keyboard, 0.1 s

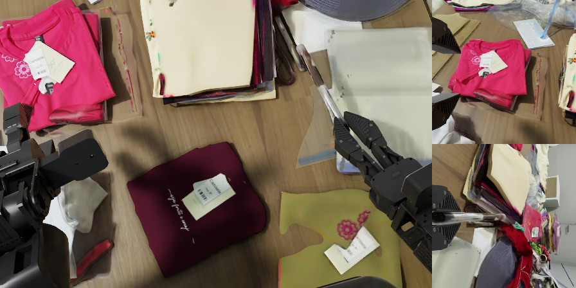R 225 767 196, -43 40 81, 88 -1 47, 16. L -287 694 168, -27 74 61, 30 67 -68, 59. Camera 860, 0 98 20, 100 0 0

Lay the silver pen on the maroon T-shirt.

R> r1 s15 x16
